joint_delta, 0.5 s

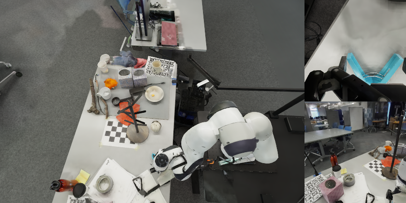R joints 6 33 6 -132 -14 164 84, 491 129 12, -1 0 -100, 86 52 -1, 87. Camera 538 254 1244, 2 -46 -89, -100 -4 0

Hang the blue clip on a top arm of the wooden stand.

R500498500499500501500460
